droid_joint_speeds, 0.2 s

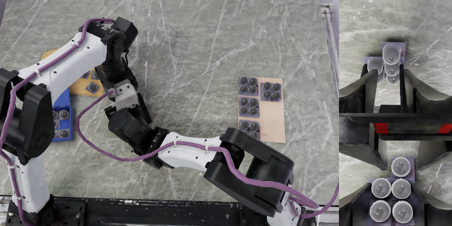R joints 64 121 65 19 29 19, 292 115 33, 75 41 -51, 48 -88 1, 50. L joints -25 121 93 -64 0 -54, 329 122 56, -1 0 -100, 49 -87 -1, 34. Camera 15 -10 833, 33 0 -94, 3 -100 1

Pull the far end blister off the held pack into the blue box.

[0.00, 0.00, 0.00, 0.00, 0.00, 0.00, 0.48, 0.00, 0.03, -0.06, 0.09, 0.00, 0.00, 0.61]
